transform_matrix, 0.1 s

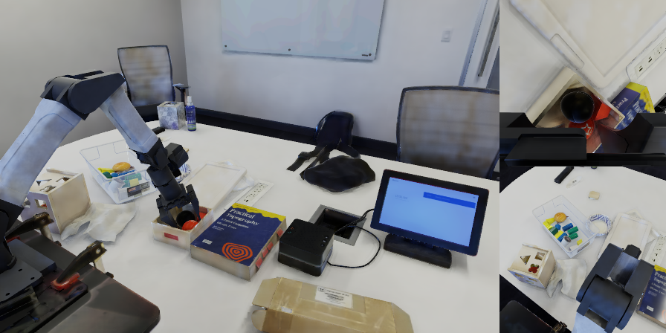R 428 -85 44, 26 -23 -94, 72 -60 35, 66. Camera -145 -630 615, 77 45 -44, 50 -86 0
matrix: 0.639 0.723 0.262 0.428 0.769 -0.597 -0.229 -0.085 -0.009 0.348 -0.938 0.044; gripper: 0.066

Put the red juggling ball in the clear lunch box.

matrix: 0.645 0.721 0.252 0.429 0.764 -0.605 -0.226 -0.090 -0.010 0.338 -0.941 0.033
